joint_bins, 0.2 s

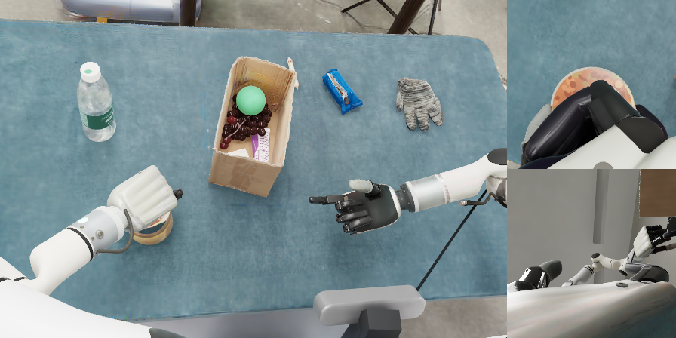R joints 34 -105 66 -32 134 87 -134, 303 -73 179, 11 80 59, 3 59 -81, 77, tips -6 85 131, -20 147 149, -16 82 75, -38 83 72, -49 78 67. L joints -32 -67 4 -96 101 54 41, 312 255 98, 19 9 -98, 41 -91 0, 89, tips 10 71 136, 32 150 147, 25 75 72, 42 70 77, 58 68 66. Camera 9 204 880, 43 -17 -89, -7 -99 15

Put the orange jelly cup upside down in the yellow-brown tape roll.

128 128 128 128 128 128 128 205 128 128 128 128 128 128 128 128 128 128 128 128 128 128 128 128 124 128 133 128 128 128 108 128 128 128 128 128 128 128 128 128 128 128 128 128 128 128
